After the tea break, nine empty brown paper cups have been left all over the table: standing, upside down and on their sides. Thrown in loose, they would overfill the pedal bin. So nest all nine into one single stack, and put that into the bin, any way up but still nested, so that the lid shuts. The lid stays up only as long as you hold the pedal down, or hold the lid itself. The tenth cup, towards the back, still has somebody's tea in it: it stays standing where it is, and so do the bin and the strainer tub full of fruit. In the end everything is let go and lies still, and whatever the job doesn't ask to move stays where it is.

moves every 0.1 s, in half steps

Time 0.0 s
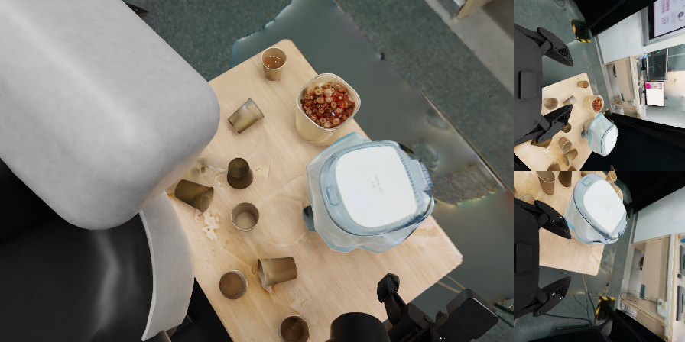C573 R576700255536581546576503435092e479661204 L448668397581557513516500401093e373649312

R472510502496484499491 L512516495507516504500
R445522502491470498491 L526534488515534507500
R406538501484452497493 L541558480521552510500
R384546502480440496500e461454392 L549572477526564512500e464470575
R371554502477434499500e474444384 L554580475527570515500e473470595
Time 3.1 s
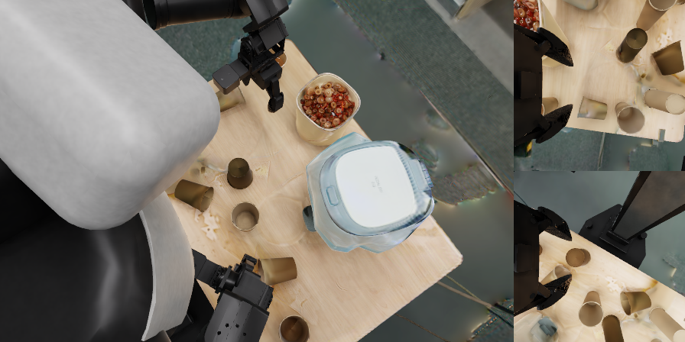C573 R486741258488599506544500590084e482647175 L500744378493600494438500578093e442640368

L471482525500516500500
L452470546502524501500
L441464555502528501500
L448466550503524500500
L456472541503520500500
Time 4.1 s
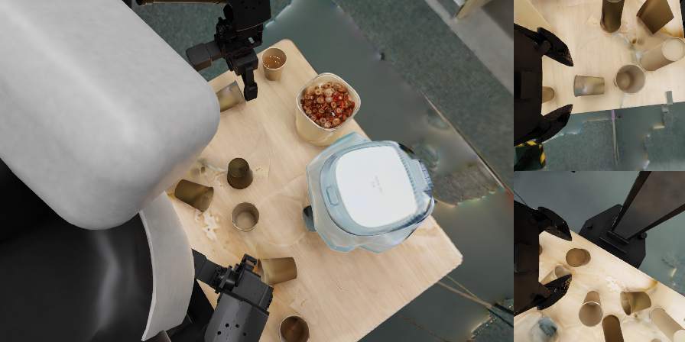C573 R486741258488599506544500590084e482647175 L487750390493600496457501590093e439634374

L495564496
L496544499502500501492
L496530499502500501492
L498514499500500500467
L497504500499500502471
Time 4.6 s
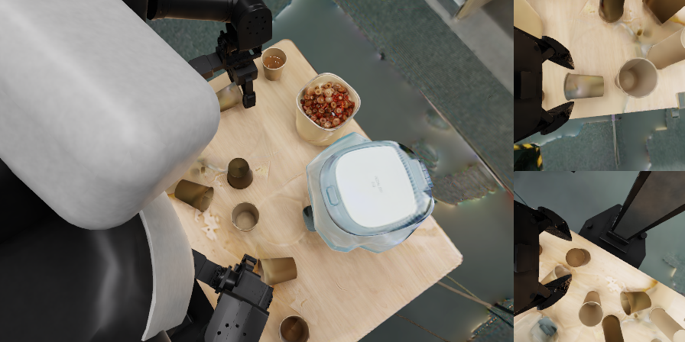C573 R486741258488599506544500590084e482647175 L487759389492600496457500590076e444637369

L499498502500500500478
L499498502502500501489
L498470499500500500489
L498440499499500502489
L503404503500500497490
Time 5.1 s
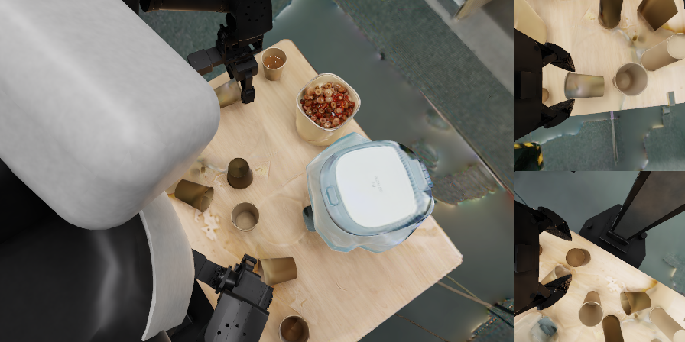C573 R486741258488599506544500590084e482647175 L487751389491600496457500590070e439635373

L504384498500502494490
L504398477493514481490
L505422454488526468490
L499450422484540457490e373458536
L501464408482548447490e371450526
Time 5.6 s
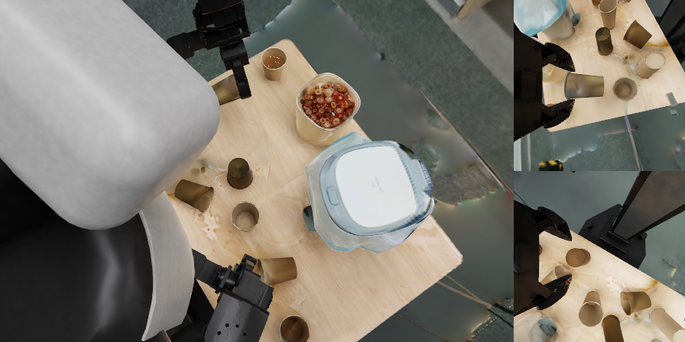C573 R486741258488599506544500590084e482647175 L491730377517597486479518596070e416628382

L487474393481552446490
L484478388479552448490
L485478386479550448490
L485478389479550448490
L484480391481550449490
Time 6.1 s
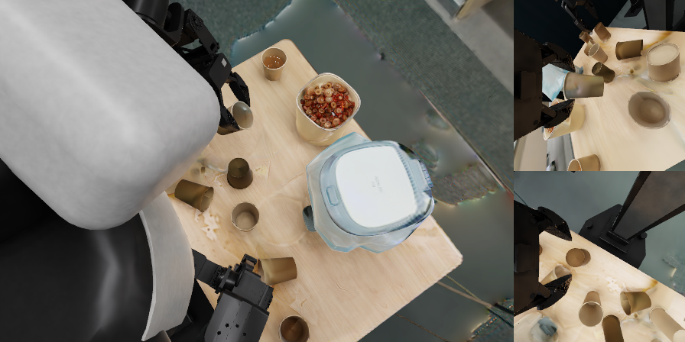C573 R486741258488599506544500590084e482647175 L492722350549574454537530588070e395621382

L487482393478548449490
L490482396478546449490
L494484397479546448490
L497482397478548446490
L500484399478546449490
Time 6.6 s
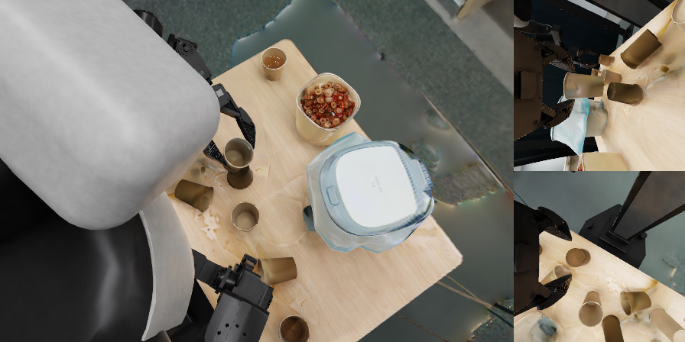C573 R486741258488599506544500590084e482647175 L491715323547536420583513555070e398634374

L504488419483536459490
L508490436485528466490
L508494470493514481490e532540464
L509500492
L505500507
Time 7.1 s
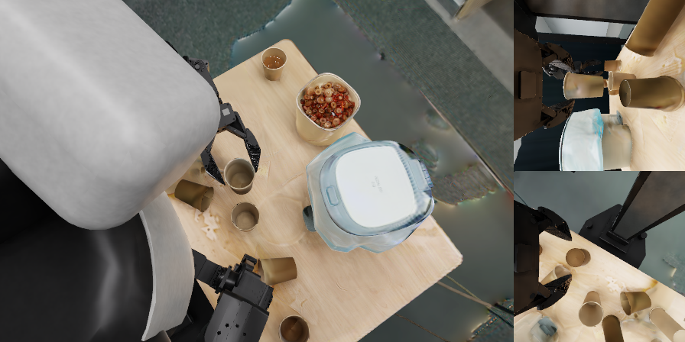C573 R486741258488599506544500590084e482647175 L491713313538521410592500539070e407646365

hold
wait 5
L507500471
L512502444
L510502421
L510506419
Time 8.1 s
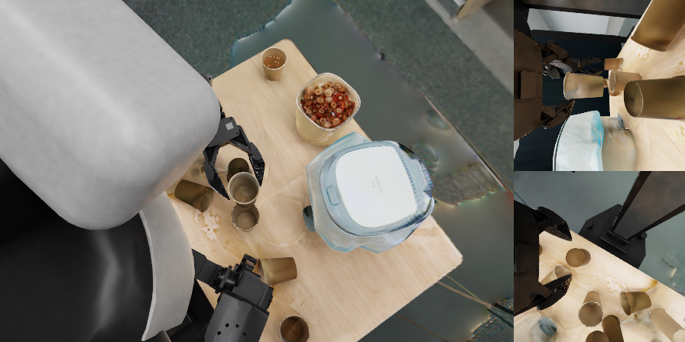C573 R486741258488599506544500590084e482647175 L494714303539522411592500540070e407648363

L505514436
L503520454
L501534477
L499540489
L497556495
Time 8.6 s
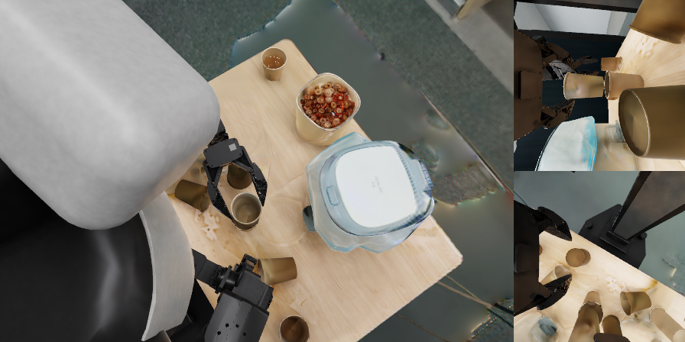C573 R486741258488599506544500590084e482647175 L495721295539520410592500540070e412653355

L498566499
L501570498
L504568501
L506550502
L506536502
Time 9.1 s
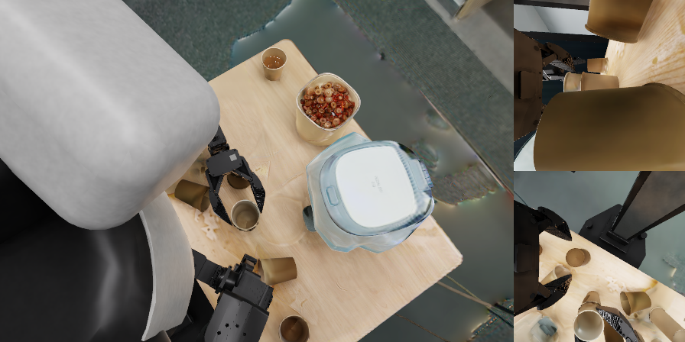C573 R486741258488599506544500590084e482647175 L494735294538521410592500539070e429660340

L506518505502498501519
L503506505500498500519
L497484513498500499516
L490466523498502499507
L484458531e386480589
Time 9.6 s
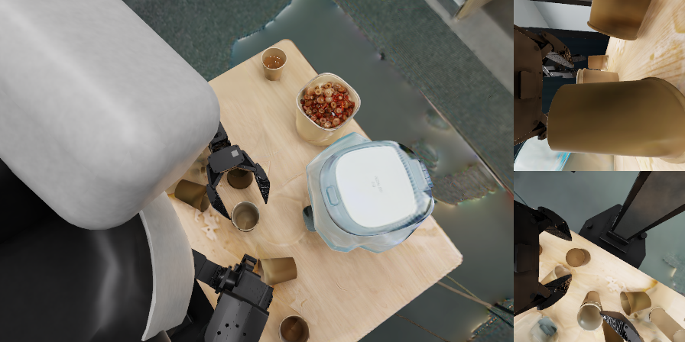C573 R486741258488599506544500590084e482647175 L495733297540521411591501541089e427659342

L472450529e401474578
L484466515
L495488506
hold
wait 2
R492510503
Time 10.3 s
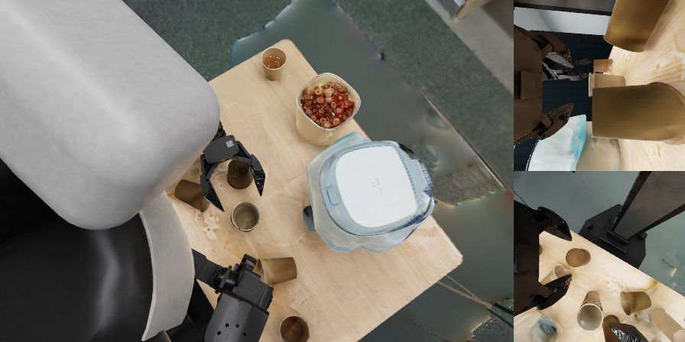C573 R486741259488599506545500590084e482648176 L493728300539521410592500539089e416657350

R483518507
R485534505
R492548503
R498542499499500502492
R498530499500500503492
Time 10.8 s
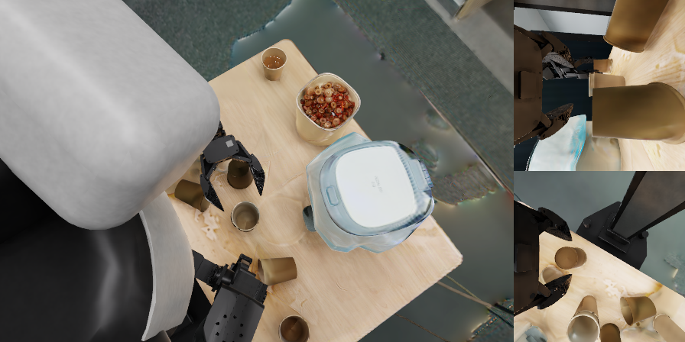C573 R483750260487599506544500590081e480650179 L492728300539521410592500539089e416657351

R500514500500500500460
R501504498500502500461
R500500500500502500469
R501500498500500500485
R501478498500500500485
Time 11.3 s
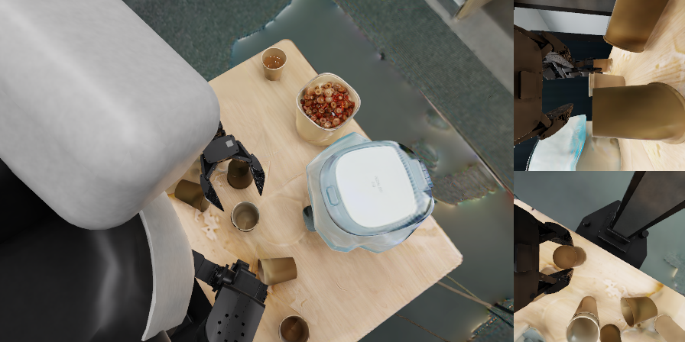C573 R483750260487599506544500590055e480650179 L492728300539521410592500539089e416656351

R501456498500500500485
R500444500
R500444500
R500466500
R503488500
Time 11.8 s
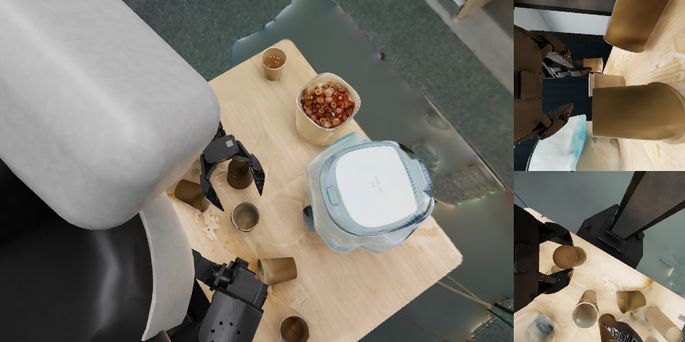C573 R483740260487599507544500590055e481648176 L492728300539521410592500539089e415656351

R503500497
hold
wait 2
R504476520513500509490 L489482509497502513504
R509454542527500518490 L481462518493506526500
R526426568543502527490 L467436532489512540500
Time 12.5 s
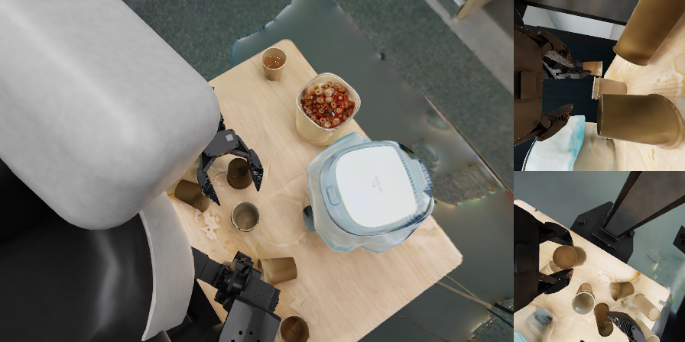C573 R483734266476595520545492589055e485645173 L490724303533523408592515537091e411652357

R531408583553502533490 L463420537486516549500
R543400588557502531490 L470426535489514540500
R541402586556502533490 L478440528491510532500
R541406584555502534490 L487470512496506517500
R541408586556502533490 L498488506
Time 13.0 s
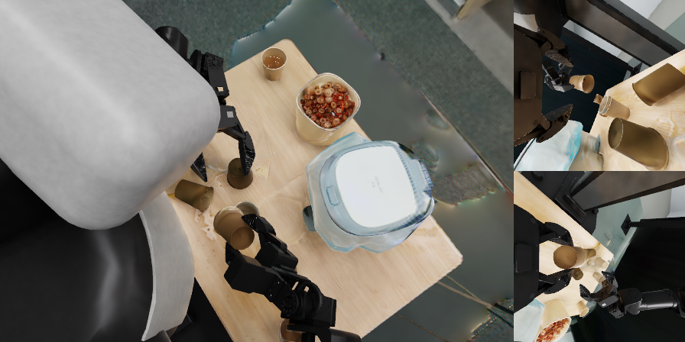C573 R488707289449560562552465578055e496642171 L484711309519523404586543527092e406642370

R536426574546504527490
R528442559536502523490
R514470533518500513490
R506496511
hold
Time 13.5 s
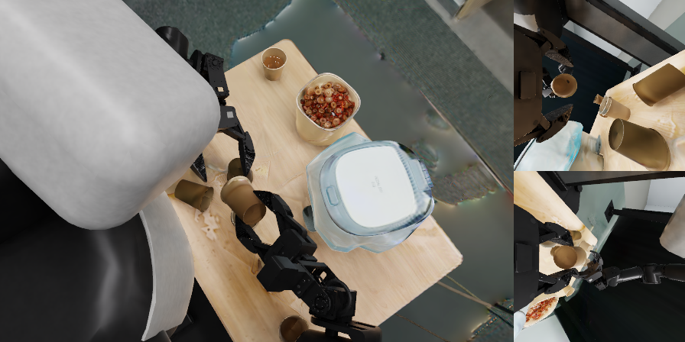C573 R493698298444539573558457569055e499647178 L484711309518523404586543527092e406641370

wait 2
L510494485
L521490470
L527478460
L529472454
L524476463497500497493
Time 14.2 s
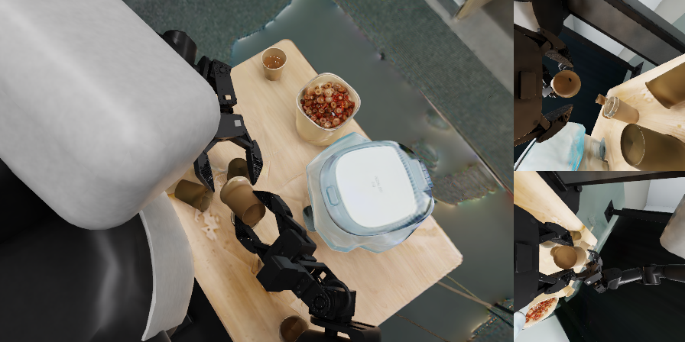C573 R493698298443539572558457569055e499647179 L489707302519523404586543527092e407642370

L516480472497500497493
L509490487498500499467
L504494493498500499470
L503498497500500500477
R499496502 L504498498500500500489
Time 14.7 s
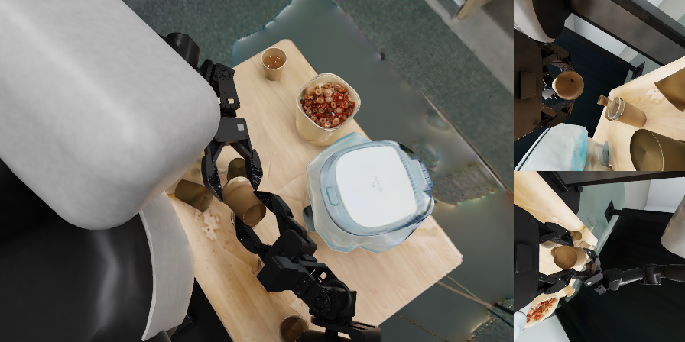C573 R493698298444540572558457569055e499647178 L490706299518522404586543527070e408642370

R499496502502500501527 L504498498500500500489
R499496502502500501527 L504498498500500500489
R510488485500500500523
R523480467500500500510
R536472449 L500500503498492517490
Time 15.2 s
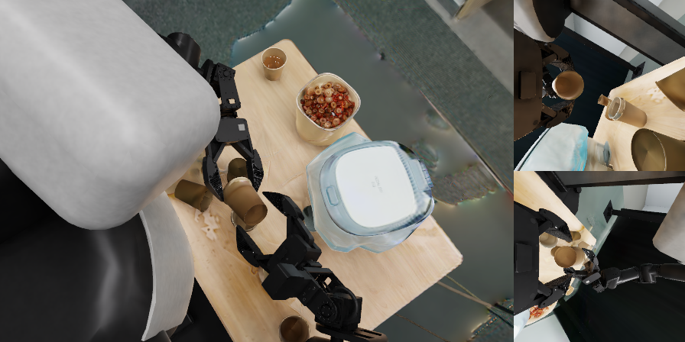C573 R495694294443538573558457569081e500645176 L490705299519522404585546528070e408642370

R540466442 L498504506498482533490
R529504451492496482510 L494506513498474551490
R513544464484490467510 L491508516496468565490
R505574464477482451509 L491506516496468568490
R508590457473476439500 L494506519498468567490
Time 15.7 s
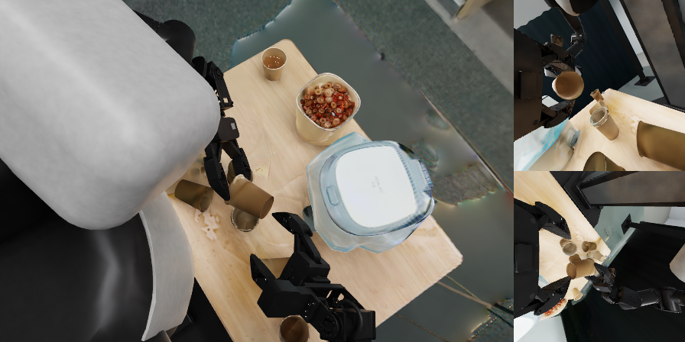C573 R500703283451562561538453579091e503638170 L490708301530532410540581542070e404637374

R507594453470474437500 L496504520498466567490
R502596452469476436500 L497504521498466570490
R501594453470474437500 L496506520498466570490
R494594455470474440500 L499508523496466568490
R496594462474478445500 L497510521496466568490
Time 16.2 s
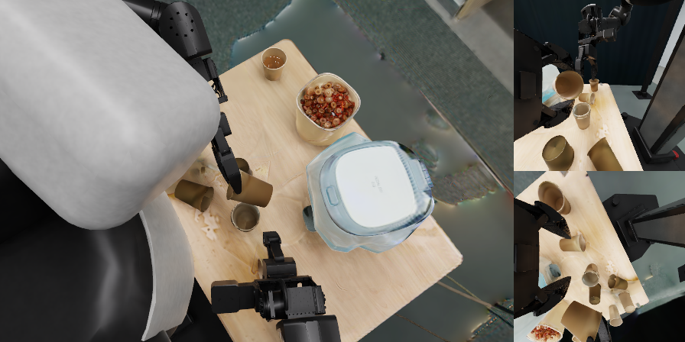C573 R504728271489594531493468594092e499641171 L489709305531549419470586541070e404636375

R489592467477480453500 L494514522496466568490
R491578477484488473500 L493514518496466568490e490506494
R491564486491494489500 L489518519496466571490e484502494
R504534493 L490514515496464571490
R501512496 L489510512496466571490
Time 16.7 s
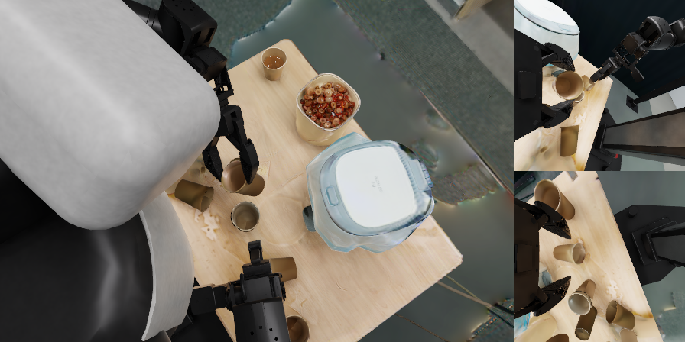C573 R502743267504598522481480596092e493646175 L488712310519563425415549519070e403636374

R504502498 L485508508495468570490
R504502498 L488508511496468568490
R503502497 L494504510498472557490
R503502497 L498500506497478543490
L502498501499490520490e504512493
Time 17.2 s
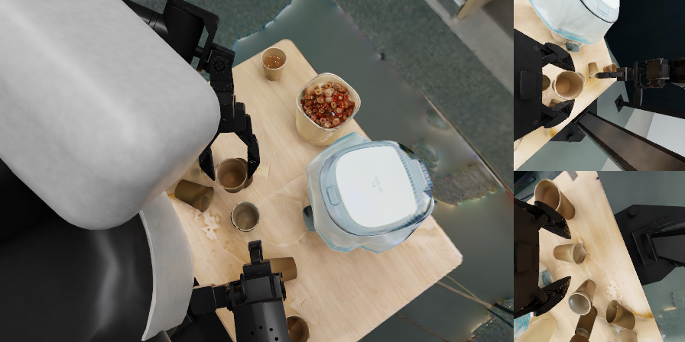C573 R503743267504598522481480596092e493646175 L485713312504567426400501495070e404636375

Le499510492
hold
hold
hold
hold
R502522501501506498500 L510502474
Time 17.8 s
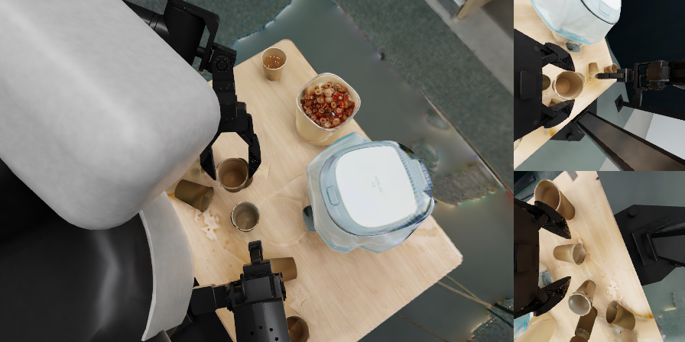C573 R503744267505597522481480596092e493646175 L486713312504567426400500494070e404638373

R502544501501510498500 L520504446
R493560499500506503500 L524504423
R493564499 L526506422
R498554499500500500492 L521512439
R497542500500500500492 L517518456
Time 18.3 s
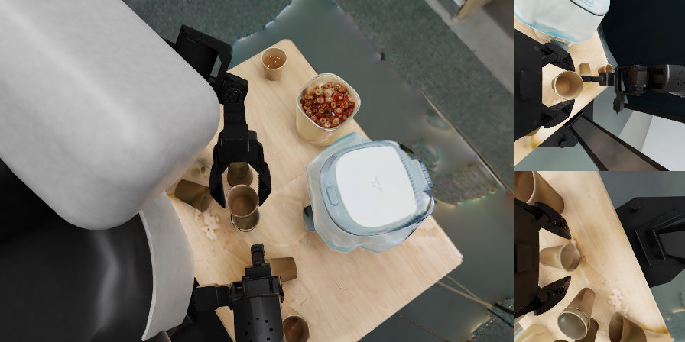C573 R503757267506597522485479597089e491649179 L492715296504567426400500495070e410644367

R496522502499500502467 L509534481
R499506502500500500470 L502542491
R497500503500500500478 L498556499e508522473
R496500502500500500488 L498566499e511526469
R496472502500500503488 L498570499
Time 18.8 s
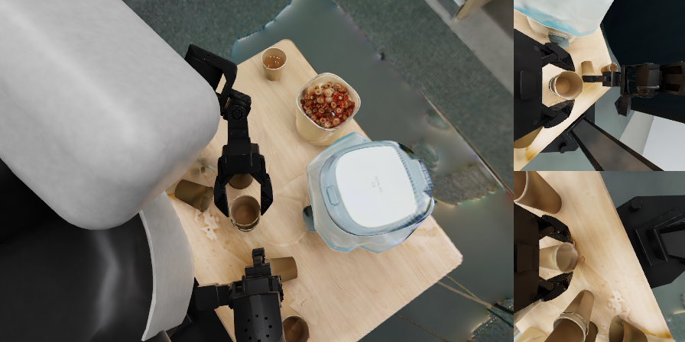C573 R503758267505597522485479597070e491650180 L493728294504567426400501495070e413649362

R496444502502502504488 L500568503
R498424511508512518490 L497552500
R493416518514522533490 L499534502
R500422524522532545490 L502516501502500501519
R498432527525538554490 L500506503502500501519
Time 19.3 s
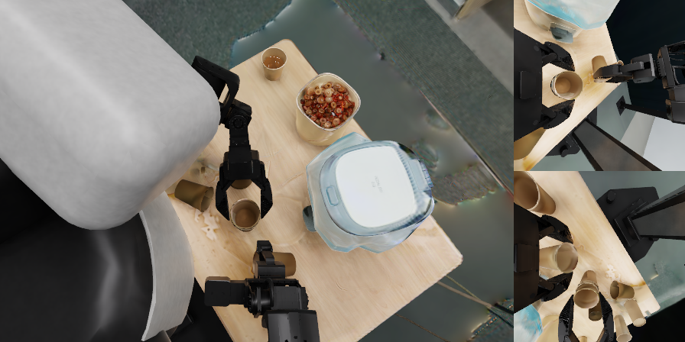C573 R500740272482592535510467594070e494645174 L492737294504567426400500494077e415651359

R500440524524540558490 L499478513500500500516
R500442524525538559490 L497454524500500500507
R500442524524540558490 L494452556514506499500
R499442523523540559490 L490460579525514498500
R495442524524540561490 L490488603539522494500
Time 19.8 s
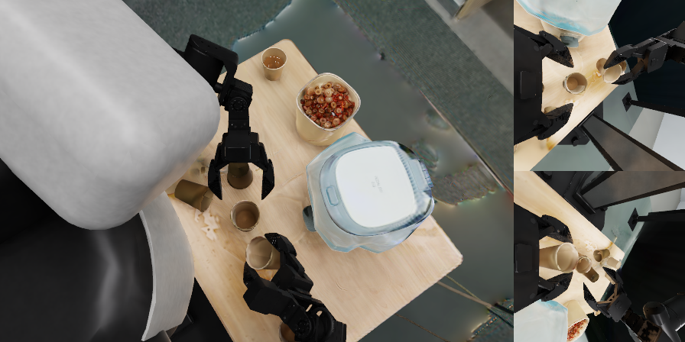C573 R498723279456562565560467573070e493643171 L491729306499576434400500502089e413647365

R497444524524540561490 L487518619549526495500e500476527
R493444526524540561490 L480536605545526497500e504488514
R492444525523540559490 L485542588538522496500
R491454519519532548490 L490546557525514498500
R493464515517524539490 L491546529511506502500
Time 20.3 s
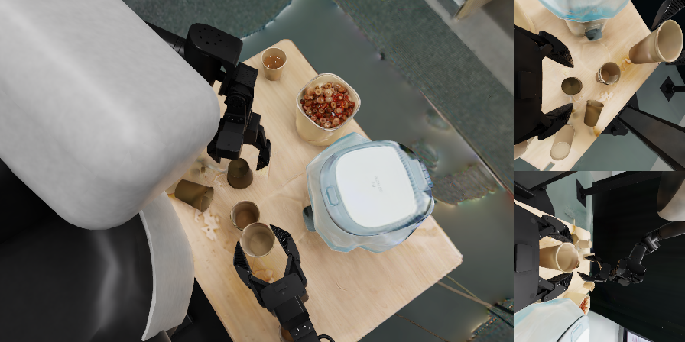C573 R497708286460525588590493543070e485645173 L487738327493592463402500520089e414644369

R495482509509514521490 L496528507
R495498503502504507490 L497510503
hold
hold
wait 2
R489500528 L500516503
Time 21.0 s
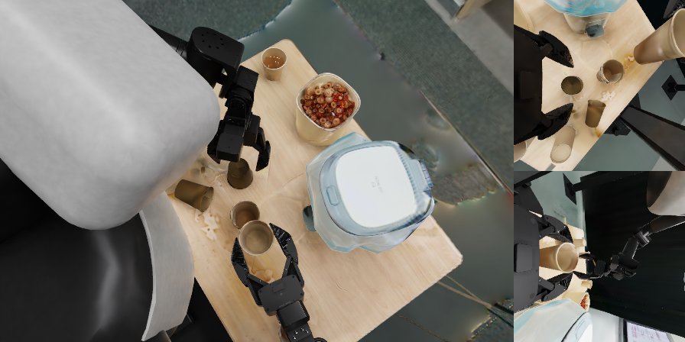C573 R496708287462521590592498539070e483647174 L487740328492593463402500520089e416644368

R480500554 L499532502
R474502570 L497542500
R474506573 L498544499
R480516557 L500540500500500500488
R487522539 L498532499500500500488
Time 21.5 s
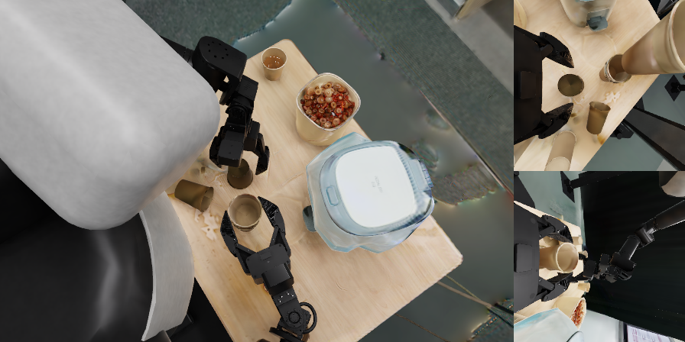C573 R490710302462520590592497540070e480653183 L487750328492593463402500520084e418647366

R496536520 L498518499500500500460
R498540511 L500506500500500500460
R500556503 L501500498500500500469
R500566500 L501498498500500500486
R500570500 L501468498500500497485
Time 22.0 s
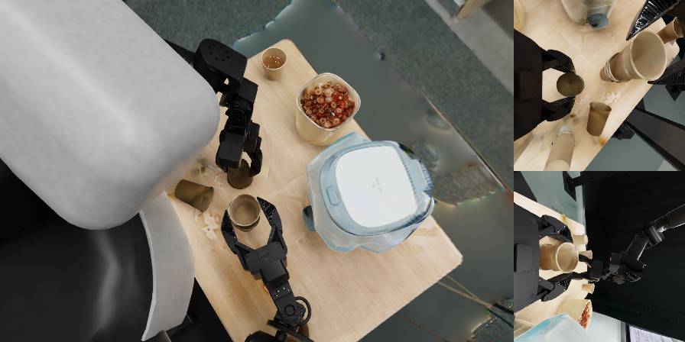C573 R490722304462520590592497540070e481657192 L487750328492593463402500520056e417646366

R502568501 L500436500498500496485
R502550501 L504402501491504474490
R502534501 L507382504484506454490
R500516500498500499518 L501376508479508439490e387422545
R500506500498500499518 L503378508477510429490e395416536
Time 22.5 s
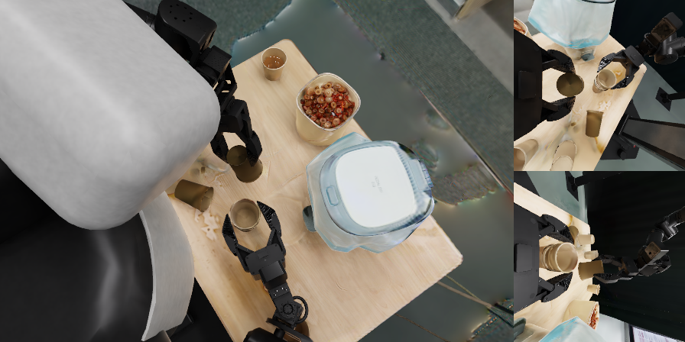C573 R490731304462520590592497540076e484660200 L491724326524583451411539522056e400634375

R508480488500500503515e508490470 L498382509476510427490
R513458476499500504507e505480443 L496382510476510427490
R519432482500498518506 L495386509475510428490
R522408496502498534505 L498388509477510429490
R534400522504498551500 L499388510477510429490
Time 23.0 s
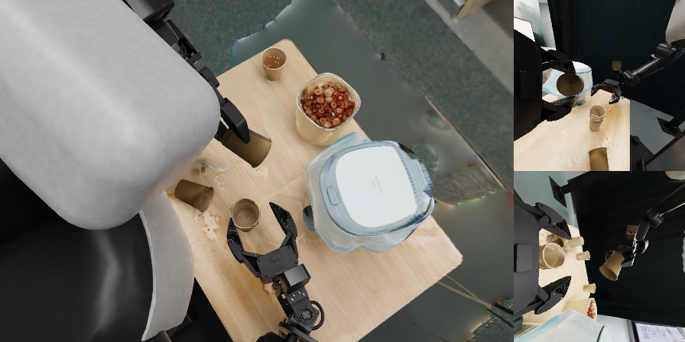C573 R495717302458513590590516540090e486657191 L492692326563537431460591513056e388619379

R535398539503496564500 L502386507475510428490
R538394551505496568500 L502408507479508442490e495526485
R540394551505496568500 L505426504484506454490e499532483
R540398551503496566500 L506460505490500475490
R543396551503498566500e511512533 L505490504498498493490
